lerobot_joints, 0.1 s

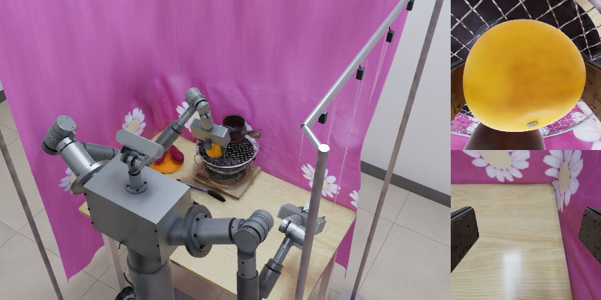R joints 75 -104 -52 -147 34 83 -6, 369 -448 217, 79 -1 -62, -1 -100 0, 78. L joints 20 119 81 79 12 -123 -33, 488 52 206, 30 3 -95, -11 99 0, 78. Camera -920 -880 1811, 61 38 -69, 53 -85 0
{"right_j1.pos": 75.5, "right_j2.pos": -104.3, "right_j3.pos": -51.6, "right_j4.pos": -146.6, "right_j5.pos": 34.4, "right_j6.pos": 83.4, "right_j7.pos": -6.2, "right_grip.pos": 100, "left_j1.pos": 20.3, "left_j2.pos": 118.7, "left_j3.pos": 80.7, "left_j4.pos": 79.5, "left_j5.pos": 11.9, "left_j6.pos": -122.6, "left_j7.pos": -33.2, "left_grip.pos": 100}

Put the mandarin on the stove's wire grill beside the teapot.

{"right_j1.pos": 75.5, "right_j2.pos": -104.3, "right_j3.pos": -51.6, "right_j4.pos": -146.6, "right_j5.pos": 34.4, "right_j6.pos": 83.4, "right_j7.pos": -6.2, "right_grip.pos": 100, "left_j1.pos": 18.1, "left_j2.pos": 118.6, "left_j3.pos": 80.1, "left_j4.pos": 80.6, "left_j5.pos": 12.0, "left_j6.pos": -125.5, "left_j7.pos": -33.2, "left_grip.pos": 100}
